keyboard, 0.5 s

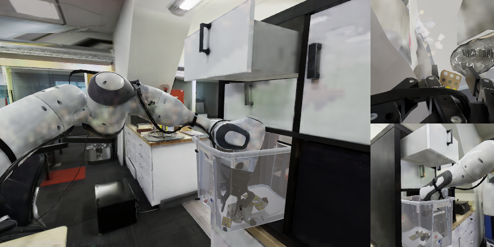R 162 415 598, -25 96 -8, 95 23 -22, 41. Camera 504, 0 15 99, 100 -1 0

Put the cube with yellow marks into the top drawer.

> x1
